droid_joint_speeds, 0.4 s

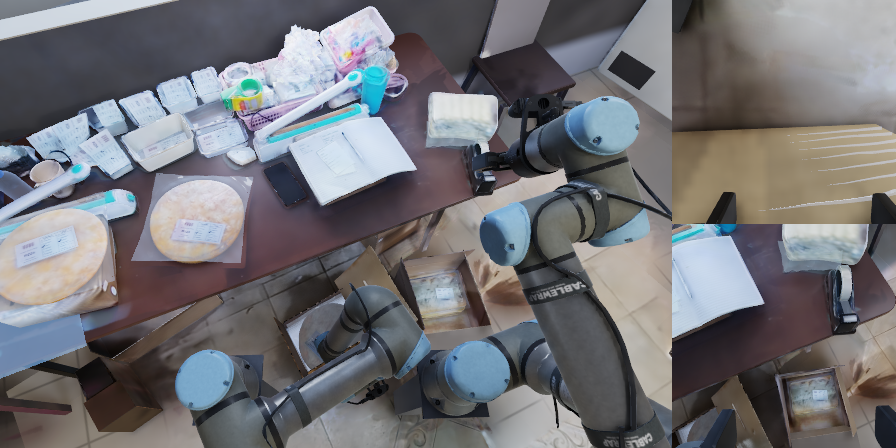R joints -72 -54 -112 -79 83 16, 371 -338 416, 46 0 -89, 0 -100 0, 87. L joints -150 -192 -97 12 98 92, 92 -75 -553, 3 18 -98, -47 87 15, 87. Camera -105 16 1074, 47 -1 -88, -3 -100 0

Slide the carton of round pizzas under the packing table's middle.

[0.00, 0.00, 0.00, 0.00, 0.00, 0.00, 0.00, 0.02, 0.01, 0.01, -0.04, 0.05, 0.02, 0.00]
